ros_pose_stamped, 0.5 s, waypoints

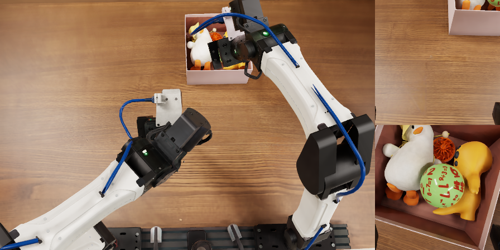R 476 -96 166, 47 15 -87, 30 -95 0, 94. L 278 59 187, 68 -3 -73, -1 -100 4, 95. Camera 39 30 893, 30 -1 -95, -3 -100 0
right_pose: {position: {x: 0.4755, y: -0.0958, z: 0.1659}, orientation: {x: -0.956, y: -0.146, z: -0.251, w: 0.038}}
right_gripper: {position: 0.0945}
left_pose: {position: {x: 0.2785, y: 0.0595, z: 0.1868}, orientation: {x: 0.931, y: 0.004, z: 0.364, w: 0.020}}
left_gripper: {position: 0.0949}

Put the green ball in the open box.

right_pose: {position: {x: 0.4769, y: -0.0952, z: 0.1929}, orientation: {x: -0.947, y: -0.147, z: -0.282, w: 0.043}}
right_gripper: {position: 0.0952}
left_pose: {position: {x: 0.2789, y: 0.0596, z: 0.1862}, orientation: {x: 0.931, y: 0.002, z: 0.365, w: 0.019}}
left_gripper: {position: 0.0952}
